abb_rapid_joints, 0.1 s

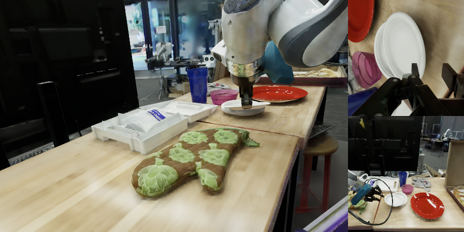R joints -8 -27 37 -163 -45 142 19, 382 66 81, 41 -53 -74, -54 52 -67, 38. Camera -69 587 270, 82 -48 -32, -52 -85 -8
MoveAbsJ [-7.6,-26.7,37.0,-163.3,-45.3,141.6,19.4], vmax, fine, tool0;
g_MoveTo 38.5;

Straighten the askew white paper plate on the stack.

MoveAbsJ [-14.1,-21.8,38.8,-162.4,-54.5,144.2,24.9], vmax, fine, tool0;
g_MoveTo 38.3;
